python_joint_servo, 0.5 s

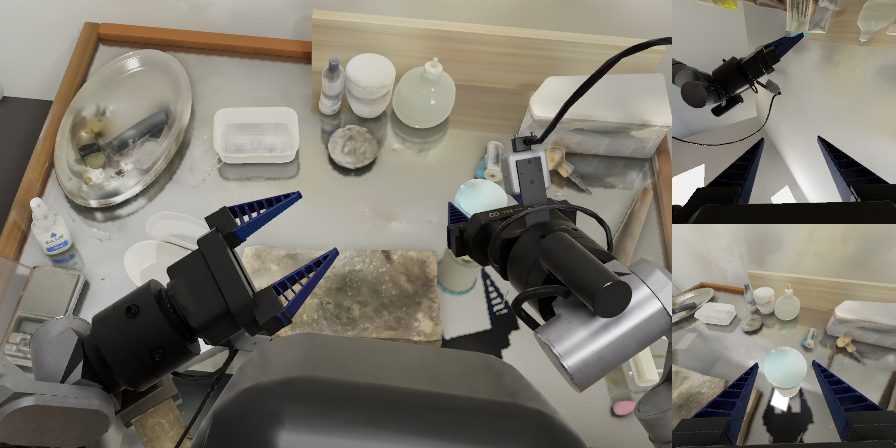R joints -31 -45 18 -119 -30 61 -63, 532 -155 101, 82 31 -48, 36 -93 0, 80. L joints -63 72 -97 -117 -100 58 99, 399 39 216, 55 -79 26, 84 53 -14, 81. Camera 2 -4 851, 54 2 -84, 9 -100 3
right.servo_j([-0.537, -0.778, 0.320, -2.080, -0.516, 1.057, -1.105])
right.gripper.move(0.080)
left.servo_j([-1.105, 1.249, -1.686, -2.044, -1.752, 1.019, 1.729])
left.gripper.move(0.081)

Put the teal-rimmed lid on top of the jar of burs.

right.servo_j([-0.455, -0.907, 0.177, -2.337, -0.633, 1.195, -1.028])
right.gripper.move(0.081)
